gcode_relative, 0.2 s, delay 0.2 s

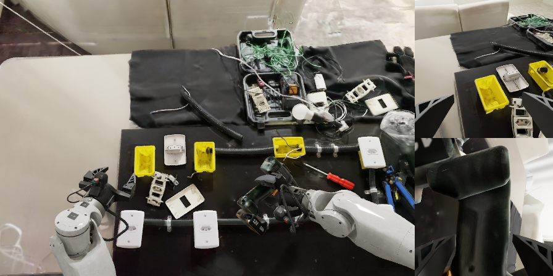R 409 -132 190, 46 68 -58, 53 31 79, 64. L 470 291 198, 79 -27 -55, -31 -95 1, 90. Camera 67 57 1244, 44 -3 -90, -5 -100 1

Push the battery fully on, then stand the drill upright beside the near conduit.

T1 G91 G1 X-18.3 Y-0.9 Z0.1 A1.2 B-6.2 C5.2 S23.3
